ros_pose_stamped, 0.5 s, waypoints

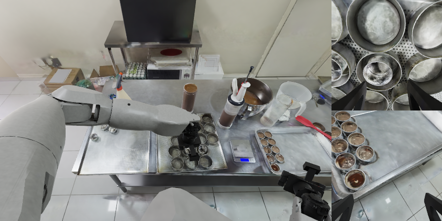R 593 -280 99, 77 -7 -63, 3 -99 15, 89. L 493 188 61, 0 -1 -100, -65 76 -1, 51. Base. Head 31 51. Camera 121 81 825, 53 33 -78, 53 -85 0
right_pose: {position: {x: 0.5926, y: -0.2801, z: 0.0992}, orientation: {x: 0.902, y: 0.047, z: 0.426, w: 0.060}}
right_gripper: {position: 0.0894}
left_pose: {position: {x: 0.4934, y: 0.1878, z: 0.0608}, orientation: {x: 0.349, y: -0.937, z: 0.004, w: 0.003}}
left_gripper: {position: 0.0508}
base: {forward: 0.0000, left: 0.0000, turn_left: 0.000}
head: {pan: 0.547, tilt: 0.895}

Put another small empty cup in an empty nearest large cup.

right_pose: {position: {x: 0.5926, y: -0.2800, z: 0.0992}, orientation: {x: 0.901, y: 0.047, z: 0.426, w: 0.060}}
left_pose: {position: {x: 0.4735, y: 0.3760, z: 0.0807}, orientation: {x: 0.311, y: -0.951, z: 0.009, w: 0.000}}
left_gripper: {position: 0.0591}
head: {pan: 0.547, tilt: 0.893}
